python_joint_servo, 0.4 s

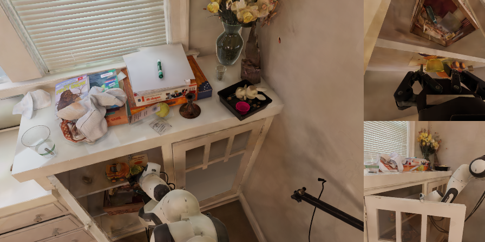R joints -23 90 11 -63 -36 203 7, 801 -115 -358, 77 6 -64, -8 100 0, 70. Camera 168 -11 754, 55 -34 -76, -53 -85 -1
arm.servo_j([-0.407, 1.570, 0.191, -1.102, -0.630, 3.549, 0.126])
arm.gripper.move(0.070)

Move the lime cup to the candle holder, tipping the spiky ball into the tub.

arm.servo_j([-0.407, 1.564, 0.193, -1.106, -0.633, 3.538, 0.129])
arm.gripper.move(0.031)
